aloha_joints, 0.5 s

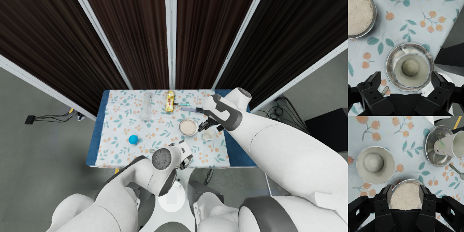R joints 9 5 -12 -137 25 124 86, 430 -199 131, -23 34 -91, -44 80 41, 46. L joints -24 -11 -33 -164 -37 168 -8, 264 -61 119, 14 -23 -96, -85 -52 0, 85. Camera 192 -28 881, 38 2 -92, 6 -100 0
[-0.410, -0.195, -0.577, -2.867, -0.637, 2.935, -0.141, 1.00, 0.165, 0.080, -0.204, -2.398, 0.435, 2.166, 1.507, 0.55]

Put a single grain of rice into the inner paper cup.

[-0.332, -0.281, -0.457, -2.934, -0.596, 2.829, 0.001, 0.99, 0.224, 0.014, -0.145, -2.489, 0.337, 2.337, 1.335, 0.16]
